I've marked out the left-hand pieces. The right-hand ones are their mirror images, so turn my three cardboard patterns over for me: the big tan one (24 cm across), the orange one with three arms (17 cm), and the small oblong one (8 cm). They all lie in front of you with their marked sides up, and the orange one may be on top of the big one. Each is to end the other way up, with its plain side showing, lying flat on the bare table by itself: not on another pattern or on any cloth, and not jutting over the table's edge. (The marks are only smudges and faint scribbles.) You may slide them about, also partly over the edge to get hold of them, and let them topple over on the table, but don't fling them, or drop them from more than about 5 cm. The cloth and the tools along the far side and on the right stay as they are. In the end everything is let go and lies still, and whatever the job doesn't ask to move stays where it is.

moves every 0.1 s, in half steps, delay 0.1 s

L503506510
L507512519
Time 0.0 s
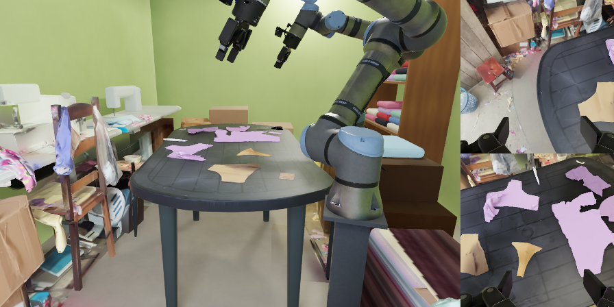C515 R556494632454588514531501595088 L495493462454588514533502594087

L510518529
L512524535501502502500
L513526537
L512526539
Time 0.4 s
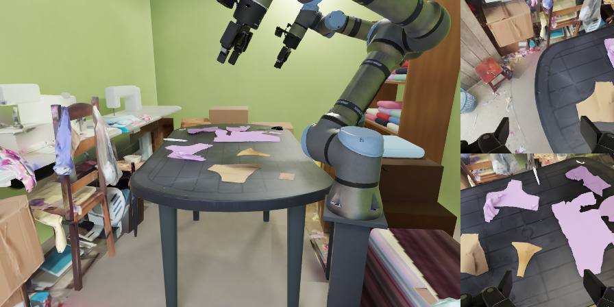C515 R556494632454588514531501595088 L496495465454587515533501594087

L512526539
L513524537
L513524537501502502500
L513524537
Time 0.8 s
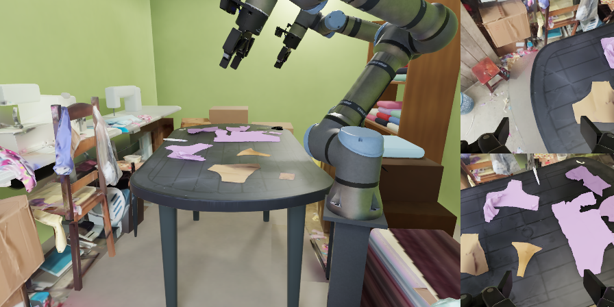C515 R556494632454588514531501595088 L497498470454587515534501594087

L514526538
L514526538
L514526538501502502500
L512526539
